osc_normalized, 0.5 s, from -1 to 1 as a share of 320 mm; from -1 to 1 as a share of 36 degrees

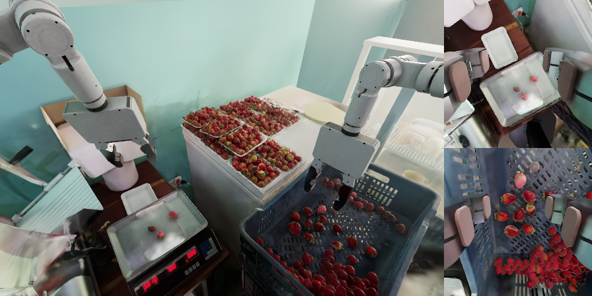R 566 -366 247, -2 -1 -100, -77 -64 2, 101. L 603 301 392, 37 5 -93, 14 -99 0, 101. Base. Camera 60 0 874, 78 1 -62, 1 -100 -1

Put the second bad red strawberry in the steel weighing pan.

[0.083, -0.090, -0.134, -0.090, 0.000, -0.224, -1.00, 0.000, 0.000, 0.000, 0.000, 0.000, 0.000, -0.99, 0.000, 0.000, 0.001]
